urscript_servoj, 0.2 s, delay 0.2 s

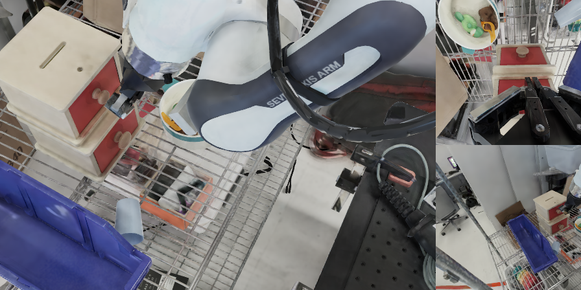R joints -3 28 7 -116 -16 166 17, 701 51 198, 40 0 -92, 0 100 1, 6. Camera 356 389 864, 25 -43 -87, -87 -49 0
servoj([-0.0575, 0.4853, 0.1163, -2.0189, -0.2856, 2.8993, 0.2949])
rq_move(237)

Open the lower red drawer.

servoj([-0.1405, 0.5947, 0.1753, -1.8967, -0.2106, 2.6486, 0.1647])
rq_move(167)
